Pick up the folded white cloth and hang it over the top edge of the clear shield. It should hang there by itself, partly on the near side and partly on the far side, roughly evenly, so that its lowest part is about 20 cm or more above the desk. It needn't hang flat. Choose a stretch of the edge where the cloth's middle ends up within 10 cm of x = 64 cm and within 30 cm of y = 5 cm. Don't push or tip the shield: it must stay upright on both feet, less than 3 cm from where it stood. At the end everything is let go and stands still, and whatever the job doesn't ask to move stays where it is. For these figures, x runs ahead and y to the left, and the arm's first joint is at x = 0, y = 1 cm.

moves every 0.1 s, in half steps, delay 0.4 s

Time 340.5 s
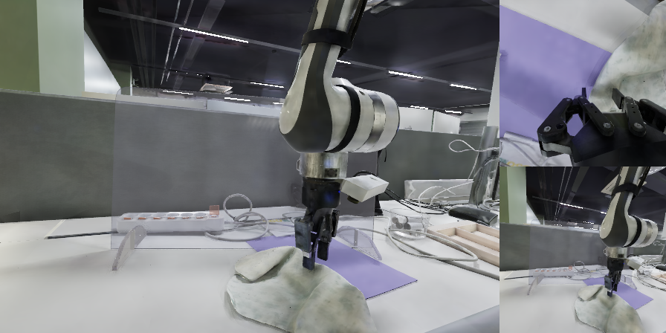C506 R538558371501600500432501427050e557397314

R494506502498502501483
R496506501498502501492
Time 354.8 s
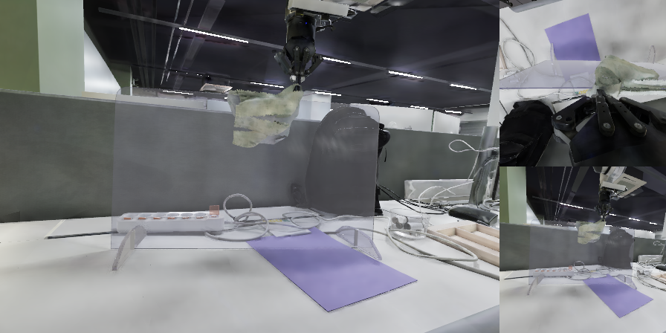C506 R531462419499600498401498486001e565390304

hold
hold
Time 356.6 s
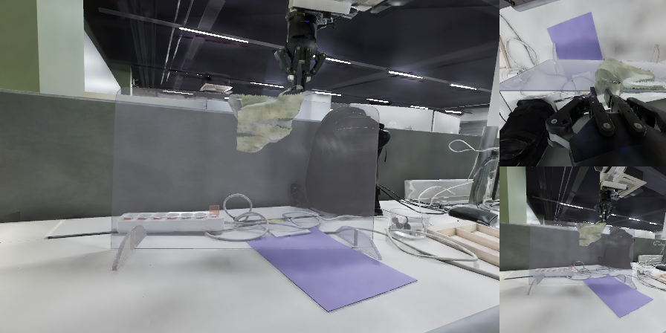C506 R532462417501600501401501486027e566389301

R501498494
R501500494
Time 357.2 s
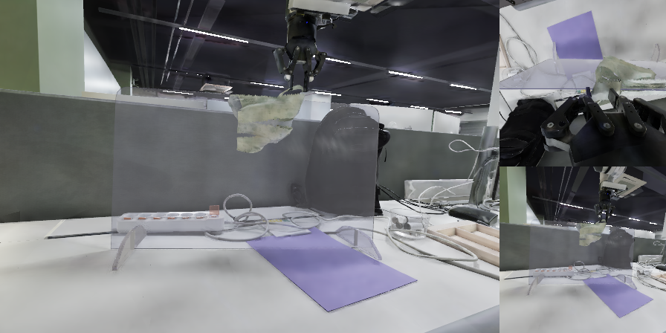C506 R532462418501600501401501486039e566389302

R499416496500500500519
R501386480502500499531
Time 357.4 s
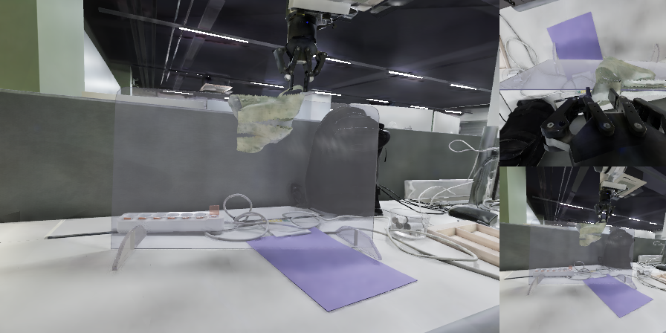C506 R532462418501600500401501486039e566389302

R503372466502500499522
R508374441502500499527
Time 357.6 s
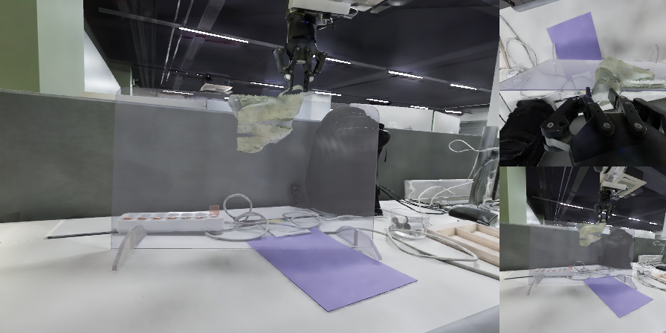C506 R532462418500600500401500486041e566389302

R511380424502500499518
R509418438502500499514
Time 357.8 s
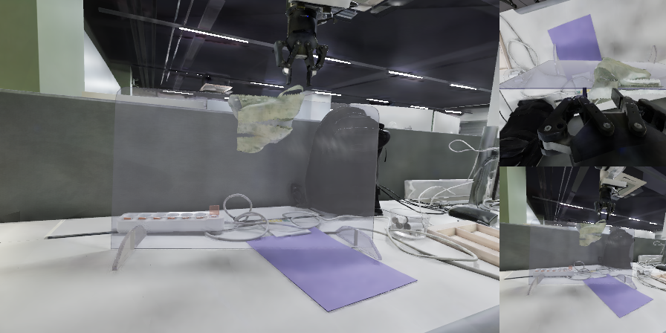C506 R532457417501600499401500486056e566389302

R506454459502502499508
R504486481
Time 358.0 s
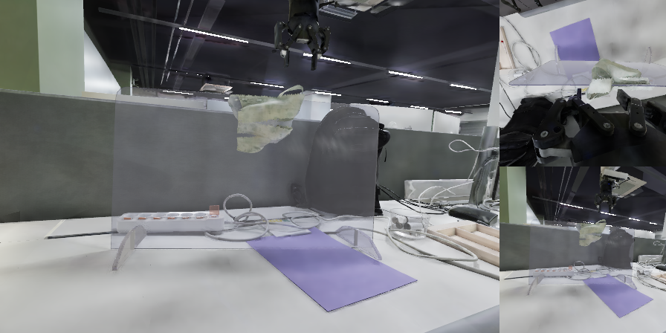C506 R532447415500600499401500486072e566388301

R503504493
R501510497
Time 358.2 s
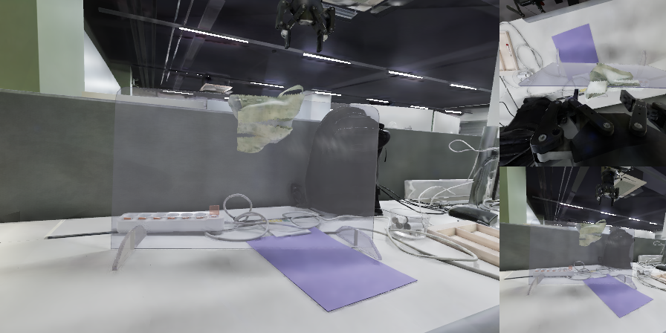C506 R532439410500600499401500485084e568387298

R501510497
R501508497
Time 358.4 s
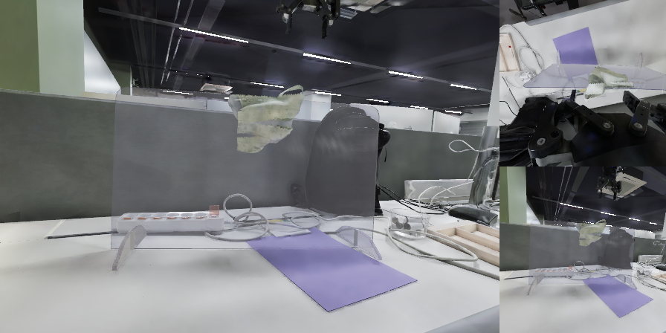C506 R533434407500600500401499485088e568386295

R501506497
hold
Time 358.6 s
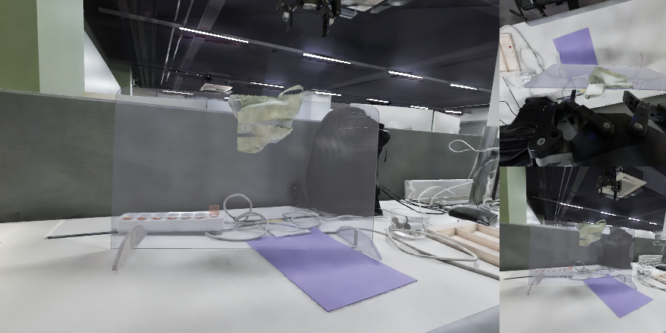C506 R533434407500600500401499485088e569386295

hold
R504498502
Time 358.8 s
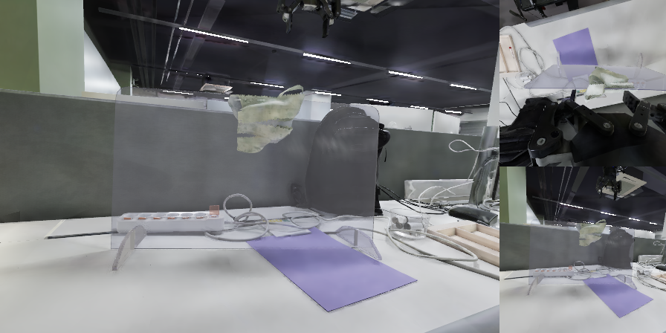C506 R533434407500600499401500486088e568386295

R504498502
R504496502
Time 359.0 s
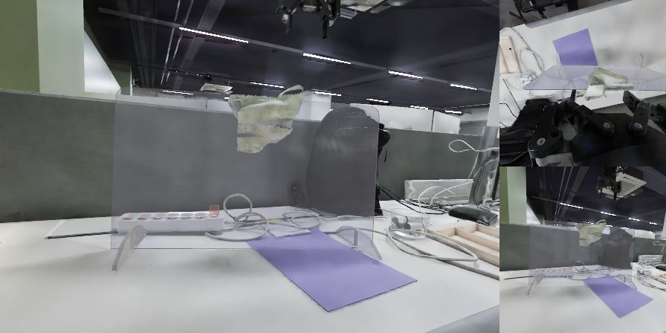C506 R533435406500600498401500486088e568386295

R503498501
hold
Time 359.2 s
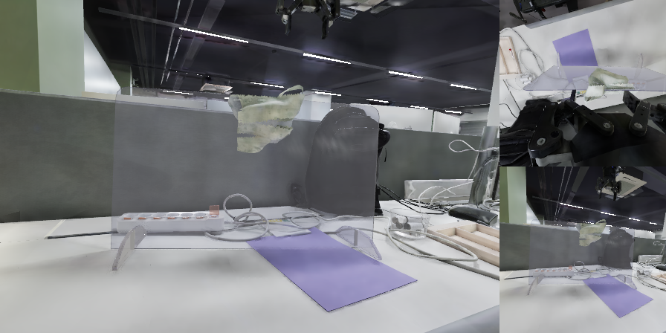C506 R533435406500600498401500486088e568386295

hold
hold
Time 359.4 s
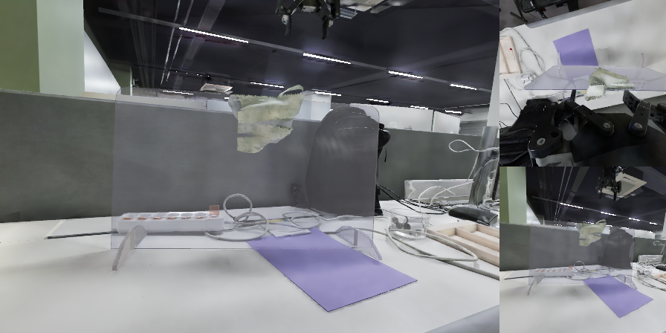C506 R533435406501600499401501486088e568386295

hold
hold
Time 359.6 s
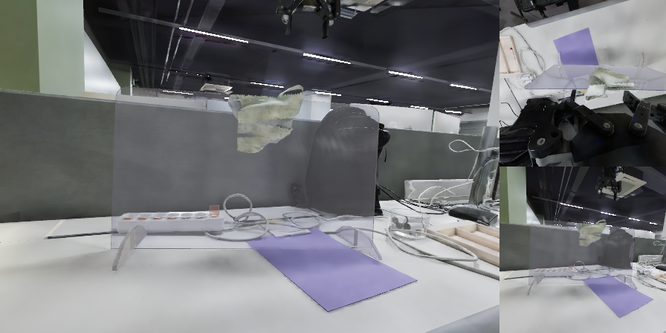C506 R533435406501600500401501486088e568386294

hold
hold
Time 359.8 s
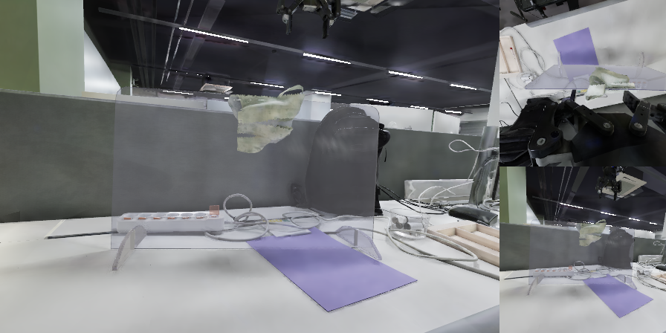C506 R533435406501600500401501486088e569386294

hold
hold
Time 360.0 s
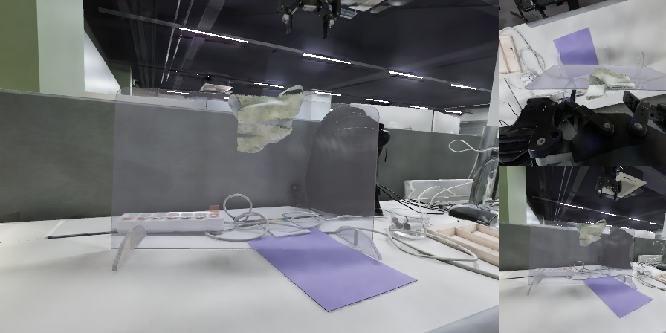C506 R533435406501600500401501487088e569386294

hold
hold
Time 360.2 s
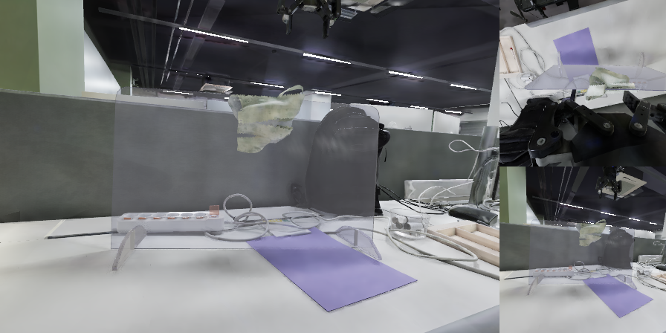C506 R533435406501600500401501487088e569386294

hold
hold
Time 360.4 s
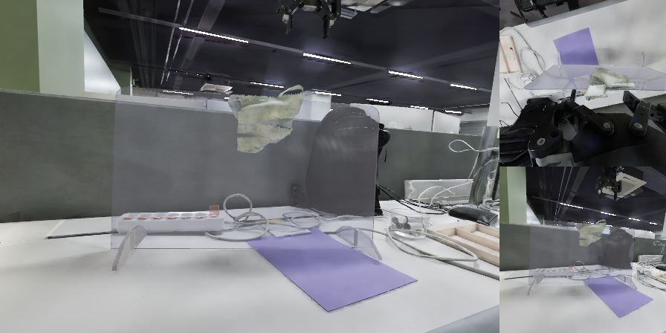C506 R533435406501600500401501487088e569386294

hold
hold
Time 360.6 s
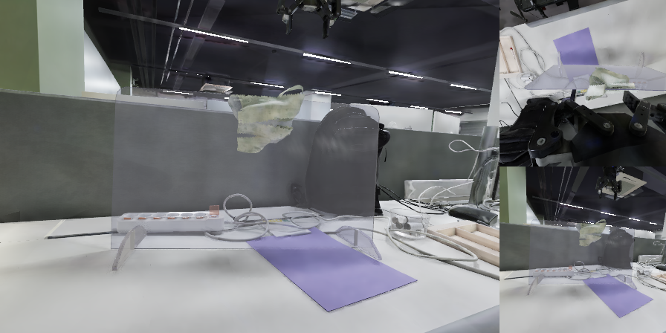C506 R533435406501600500401501487088e569386294

hold
hold
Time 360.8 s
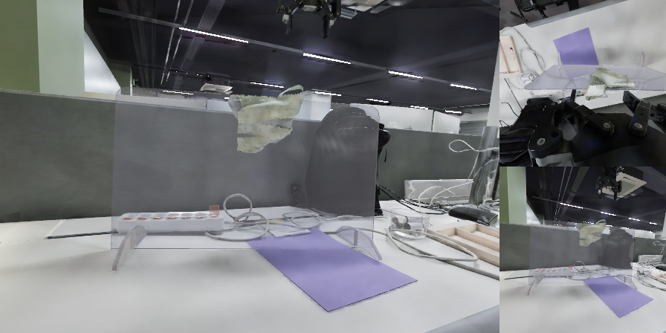C506 R533435406501600500401501487088e569386294

done
